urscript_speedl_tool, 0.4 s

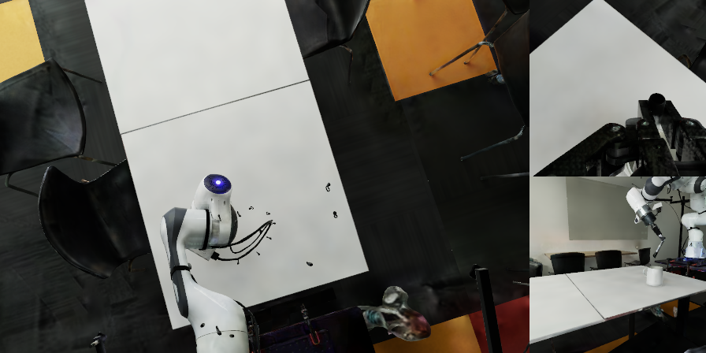R -225 1282 -102, -31 81 -50, -86 -1 51, 15. Camera 1557, 0 100 8, 100 0 0

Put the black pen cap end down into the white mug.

speedl(in_tool([-0.008, 0.017, 0.025, 0.01, 0.06, 0.00]), a=5)
rq_move(255)
